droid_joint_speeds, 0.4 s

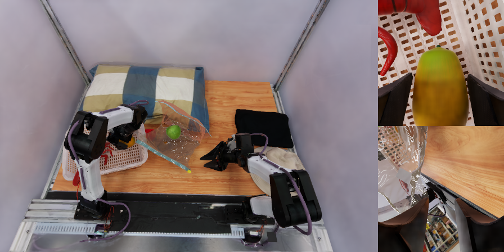R joints 11 75 23 -3 -46 62, 208 -123 83, 27 77 -57, -45 -42 -79, 37. L joints -18 115 73 -61 -41 -109, 321 289 29, 3 67 -74, 100 -6 -1, 72. Camera -149 -38 919, 54 -1 -84, 2 -100 2

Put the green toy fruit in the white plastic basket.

[0.13, 0.12, 0.04, 0.14, 0.05, 0.14, 0.61, 0.00, 0.00, 0.00, 0.00, 0.00, 0.00, 0.21]
